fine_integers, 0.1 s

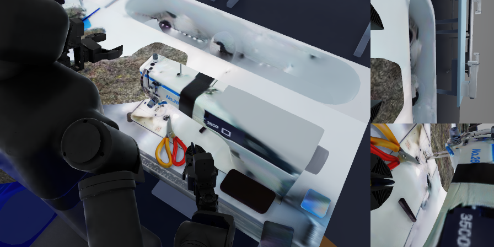R 272 -257 53, 69 64 -34, 67 -74 -2, 12. L 478 221 116, 95 -15 -27, -15 -99 3, 94. Camera -146 -502 908, 47 31 -82, 55 -83 0
27209,-25717,5328,-21236,-8047,-14773,1161,47762,22051,11642,24126,-1617,18216,9440

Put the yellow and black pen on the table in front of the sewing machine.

24925,-29330,3100,-20400,-9286,-14338,0,47762,22051,11642,24126,-1617,18216,9440
